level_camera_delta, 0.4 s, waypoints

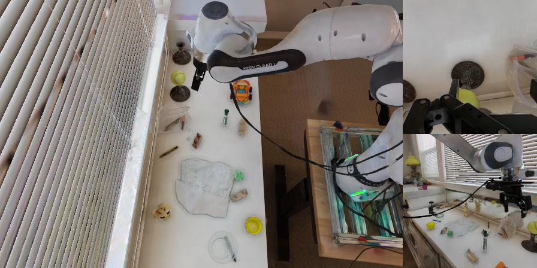R -8 793 632, -13 98 11, -30 7 -95, 88. Camera 989, 0 89 45, 100 0 0

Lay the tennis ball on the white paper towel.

R414519570496506513500
